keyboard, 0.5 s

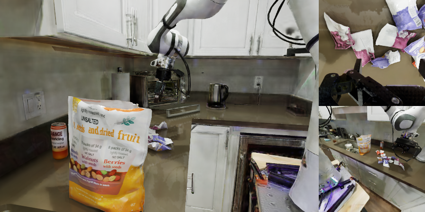R -8 183 918, -19 98 -7, -15 -10 -98, 88. Camera 366, 0 21 98, 100 -1 0

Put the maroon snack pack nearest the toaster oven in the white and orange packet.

> d29 f74 w55 i3 q4 l3
